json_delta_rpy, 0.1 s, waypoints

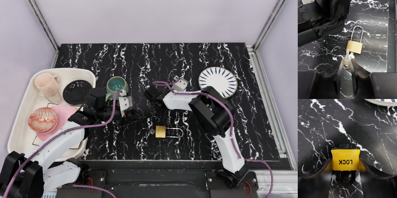R 383 -113 23, 68 -55 -48, -63 -78 2, 47. L 218 74 168, 21 -92 -34, -98 -20 -4, 18. Camera -176 11 962, 51 2 -86, 1 -100 -2

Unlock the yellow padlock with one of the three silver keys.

{"right": {"position": {"x": -2.6, "y": 1.4, "z": 39.7}, "rotation": {"roll": -1.4, "pitch": 4.6, "yaw": 2.6}, "grip": 0.04}, "left": {"position": {"x": 16.2, "y": 1.0, "z": 15.1}, "rotation": {"roll": 0.1, "pitch": 0.2, "yaw": -11.9}, "grip": 0.00}}
